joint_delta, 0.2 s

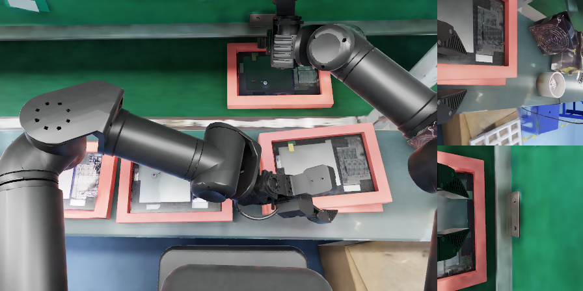R joints -77 -28 77 -71 -116 35 -56, 670 -113 133, 58 0 -82, 0 -100 0, 45. L joints 86 165 66 -116 94 21 20, 255 -222 106, 6 -70 -71, -100 -9 0, 49. Camera 149 1 852, 30 5 -95, 2 -100 -4

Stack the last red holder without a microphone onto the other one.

R500500500500500500500499 L504518505517506501502501
